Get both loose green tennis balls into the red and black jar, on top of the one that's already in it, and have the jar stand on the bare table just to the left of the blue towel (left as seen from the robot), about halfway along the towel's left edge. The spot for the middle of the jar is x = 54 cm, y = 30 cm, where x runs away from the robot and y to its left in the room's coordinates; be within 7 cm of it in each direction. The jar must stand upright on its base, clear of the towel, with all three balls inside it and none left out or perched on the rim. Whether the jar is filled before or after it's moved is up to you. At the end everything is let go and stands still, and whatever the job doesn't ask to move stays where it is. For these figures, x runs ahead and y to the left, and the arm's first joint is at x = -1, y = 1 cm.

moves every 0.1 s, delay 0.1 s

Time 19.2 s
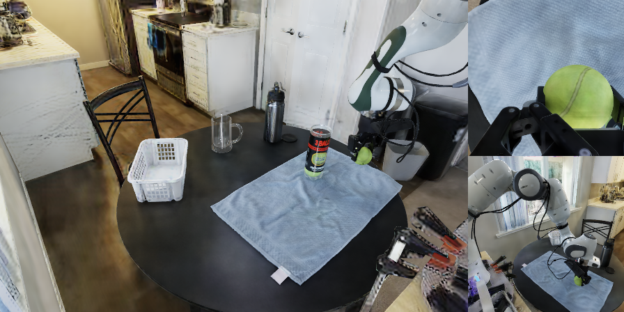C533 R617652483499600495407497462065e625500409

R468415500
R461422503500501498490
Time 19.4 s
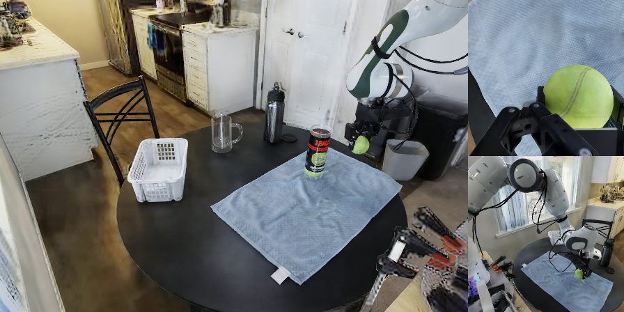C533 R612641485498600497408497462065e623493406

R456430506
R457448508500501497490
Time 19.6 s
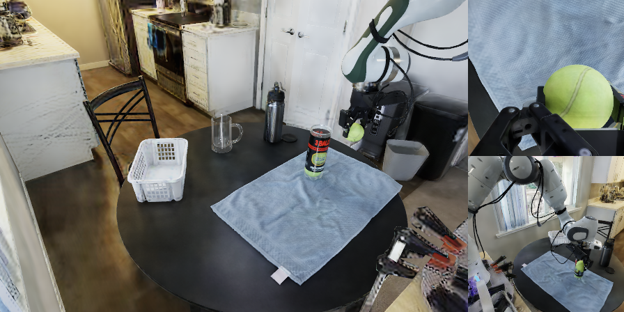C533 R605630488498600498408497462065e621487402

R461464510499502497490
R468476511499502496490
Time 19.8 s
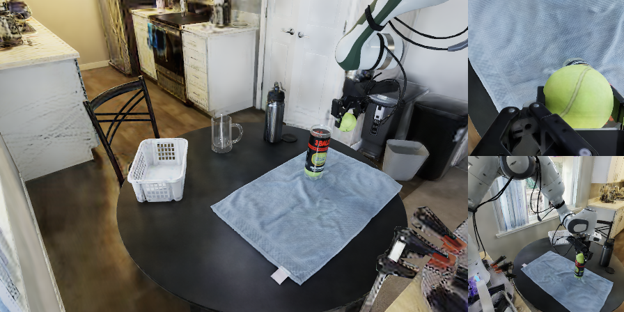C533 R597623490497600500408497462064e618484399

R476484510499501496490
R482491510499501496490
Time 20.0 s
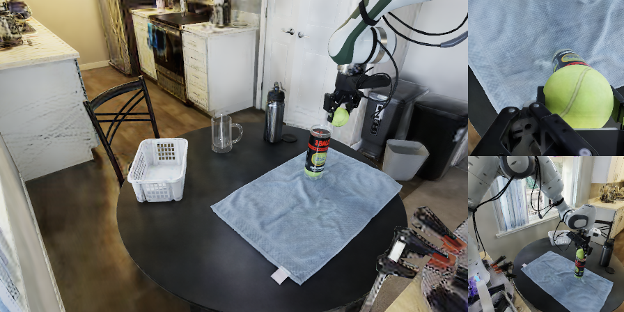C533 R590619492496600500407497462064e616484398

R486497510499501496490
R490501509498501495490
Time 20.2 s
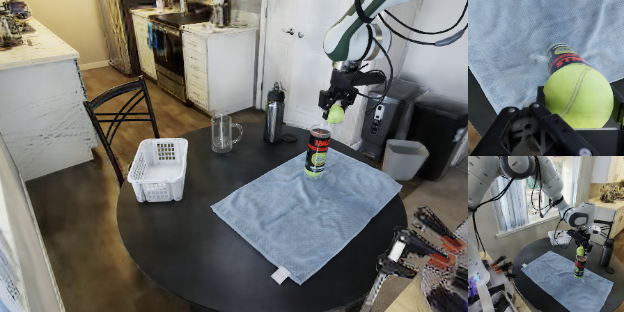C533 R587618493496600501407497462064e615485399

R492502508498501495490
R494502507498501495490
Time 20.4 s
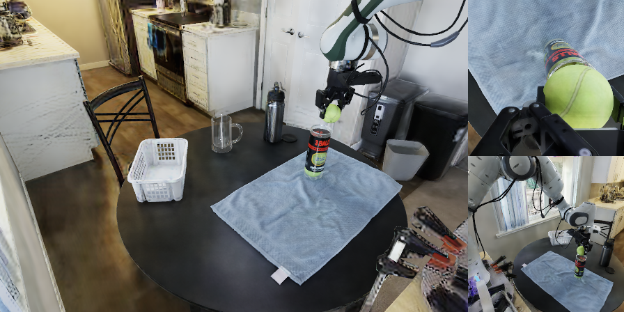C533 R585618494496600501407496463064e614486399

R495501506499501495490
R496500505499500495490
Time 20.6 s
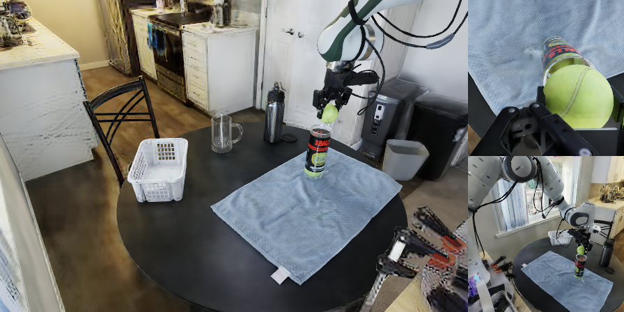C533 R583619495496600501407496463064e613488400

R496499504499500495490
R496498504498500495490
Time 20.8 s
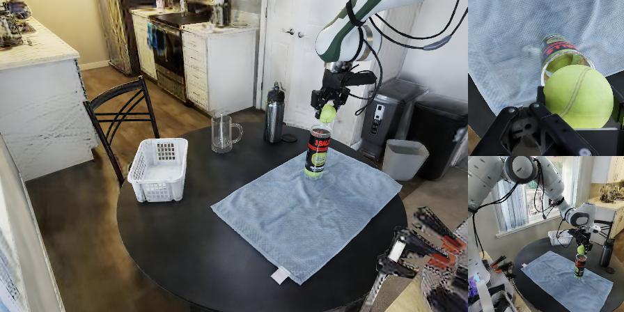C533 R582619496496600501407497463064e613489400

R499498502498501495490
R501498501498501495490
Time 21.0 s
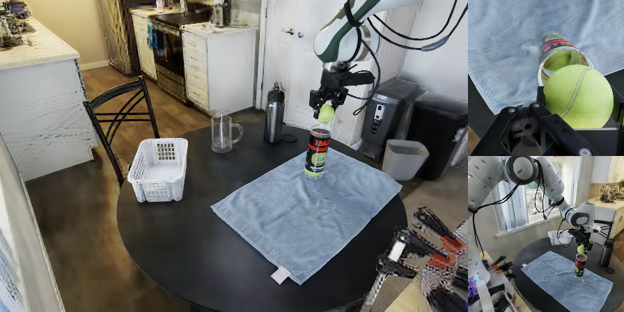C533 R581619497496600501407496463064e612489401

R503498500498501495490
R504497499498500495490
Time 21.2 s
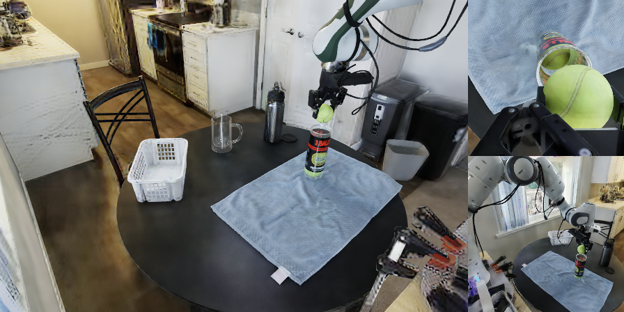C533 R580620497496600501407496463064e612490401

R505497499499500495490
R505497498499500495490
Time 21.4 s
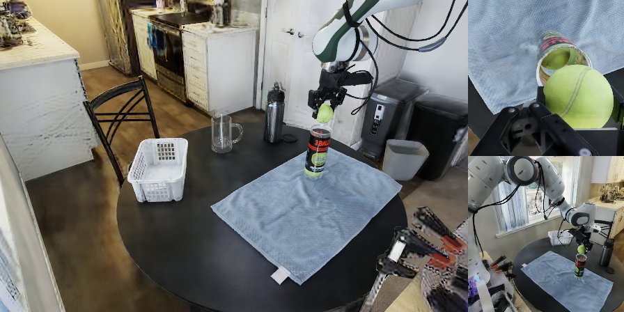C533 R580620497496600501407497463064e612490401

R504497498499501496490
R502498498
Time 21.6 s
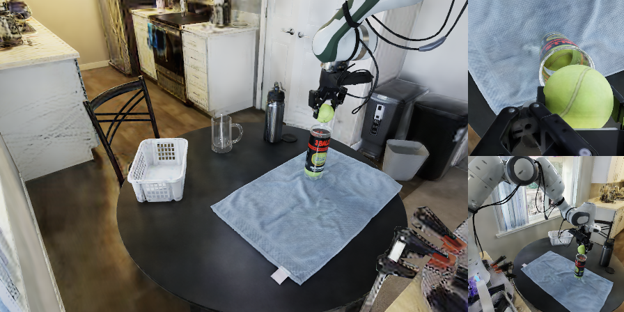C533 R581619497499600500407499463064e611490401

R501498499
hold
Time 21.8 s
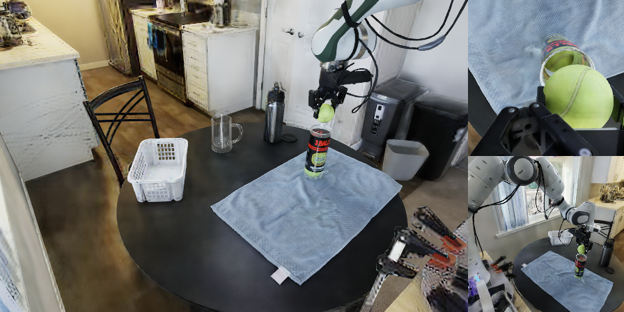C533 R581619497500600500407500463064e611490400

hold
hold
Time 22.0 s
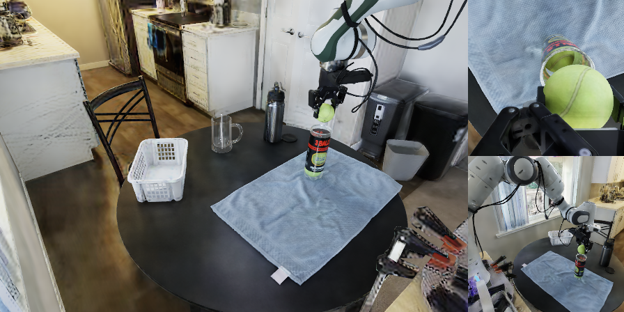C533 R582619497500600500407500463064e611490400

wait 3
R499511499
R498522498
R498529498
R497532500
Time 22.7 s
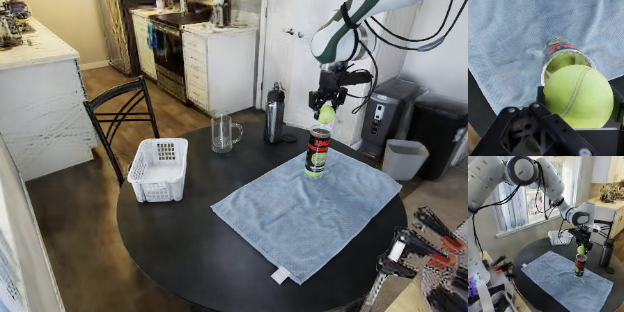C533 R582621496501600499407500463064e611491401

R495527504
R494520506
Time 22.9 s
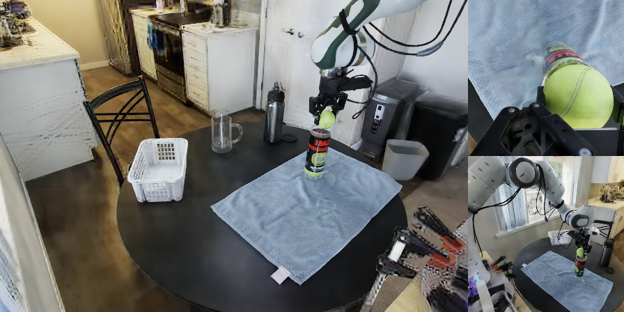C533 R583627495502600497407501463064e610494402

R493512507503500502490
R493506507503500502490
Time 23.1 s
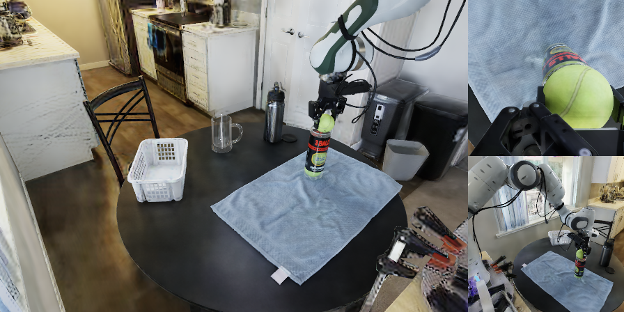C533 R583629495502600498407501463064e610495403

R494503507502500502524
R494503506502500502524
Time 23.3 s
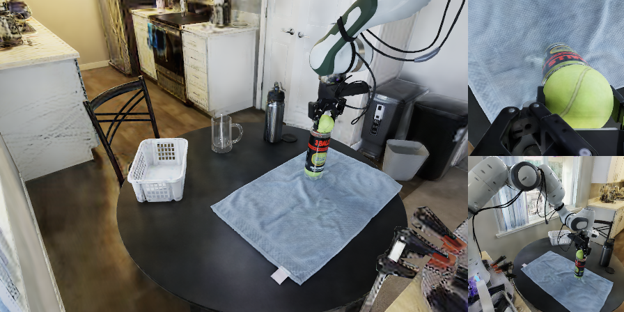C533 R582629495502600498407501463064e610495403

R495503506502500502524
R495504505502500502517
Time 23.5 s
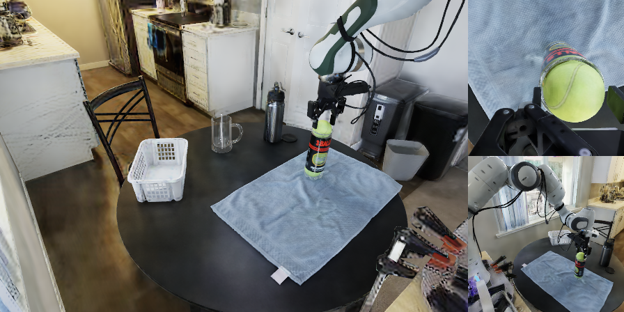C533 R582629495501600498407501463080e610496403

R497509503502500502508
R500513501
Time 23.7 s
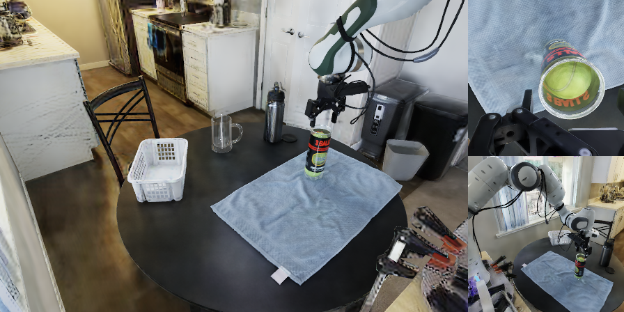C533 R581629496501600499407501463088e610496403

R501516500
R501515500
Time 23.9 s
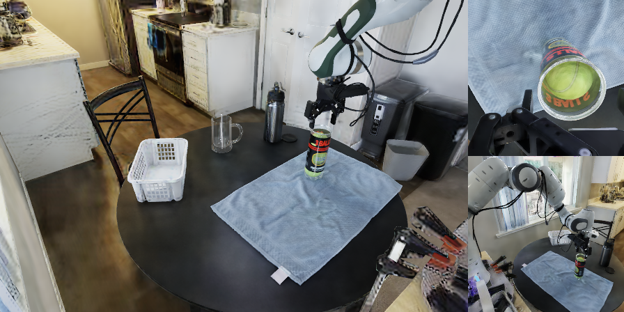C533 R581631496501600500407501463088e609497403

R500513500
R500510501
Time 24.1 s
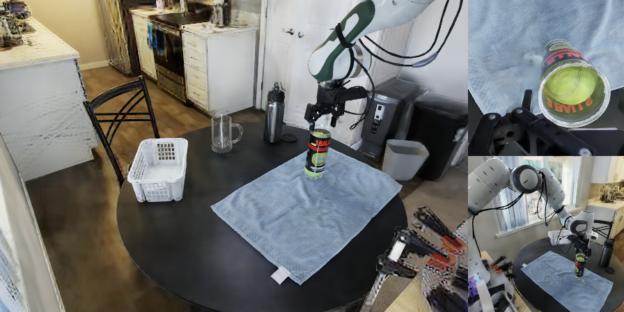C533 R582634496501600500407501463088e609498404

R499508502
R499508502
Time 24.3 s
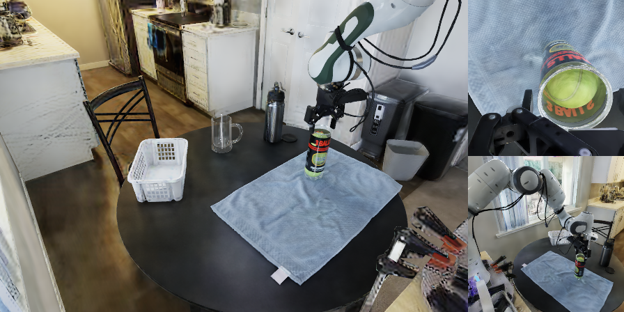C533 R582635495501600500407501463088e609499404

R499509502
R500507502
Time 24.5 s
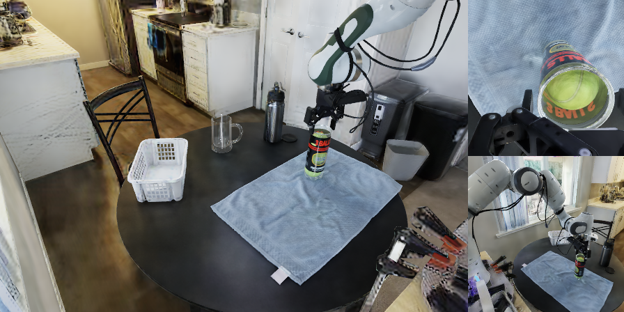C533 R582636496501600500407501463088e609500405

R500505502
R500502502
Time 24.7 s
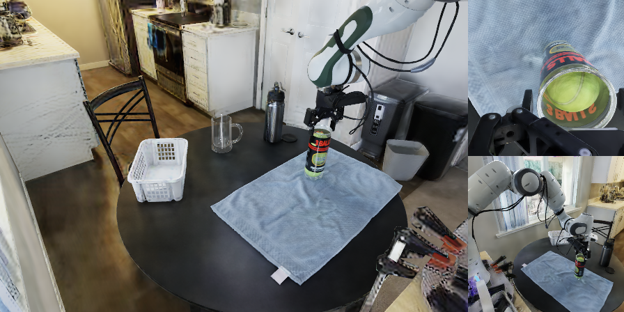C533 R582637496501600500407501463088e609501405

hold
hold
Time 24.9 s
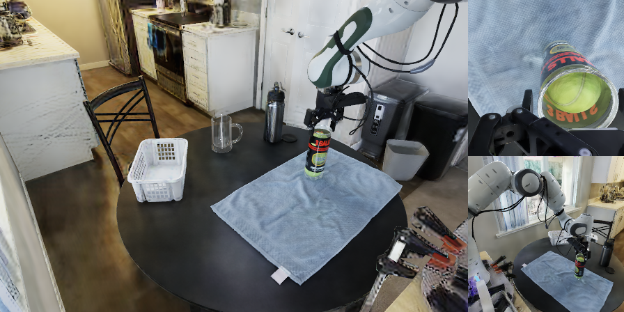C533 R582637496501600500407501463088e609501405

hold
hold
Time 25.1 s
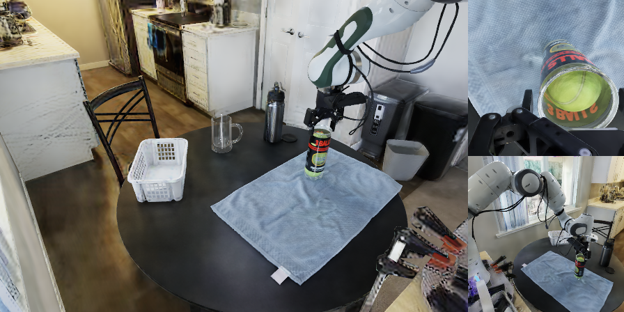C533 R582637496501600500407501463088e609501405

hold
hold
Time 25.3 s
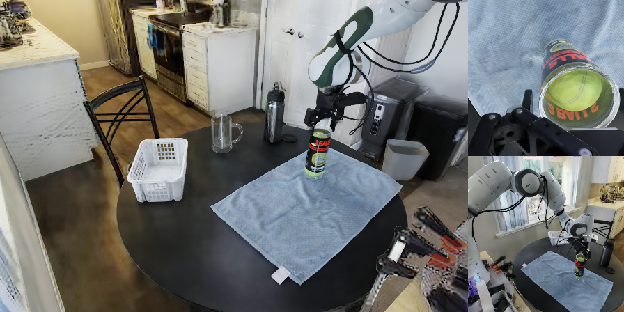C533 R582637496500600500407500464088e610501405

hold
hold
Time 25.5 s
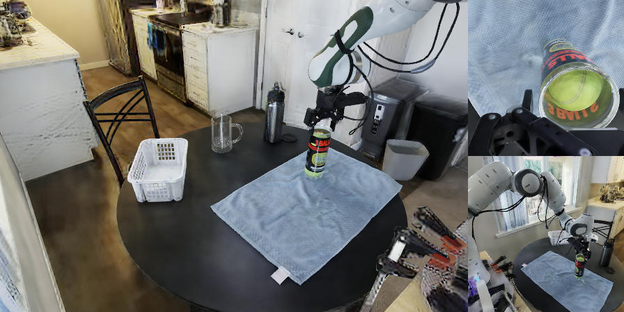C533 R582637496500600500407500464088e610501405

hold
hold
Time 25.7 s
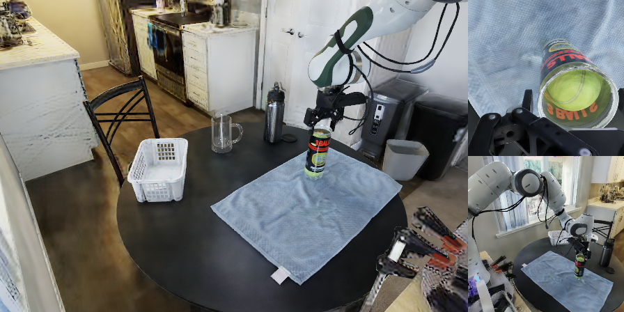C533 R582637496500600500407500464088e610501405

R500500499500499499460
R500500499500500499460
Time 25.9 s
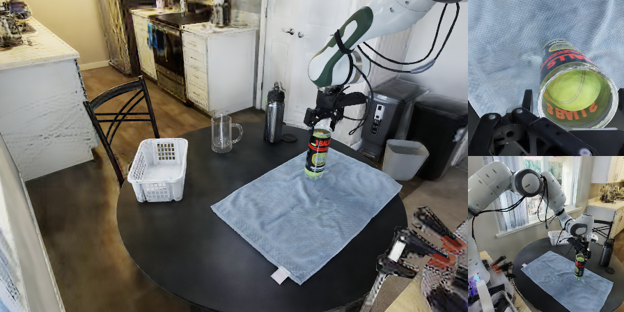C533 R581637496500600500407500463087e610501405

R500500499500500499460
R500500499500500499460
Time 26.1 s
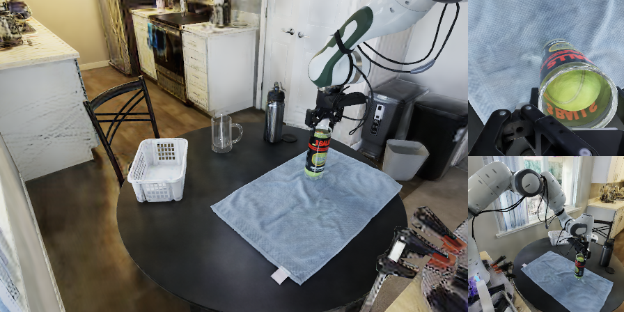C533 R581637496500600500407500463076e610501405

R499490497500500499460
R497479495500500499460
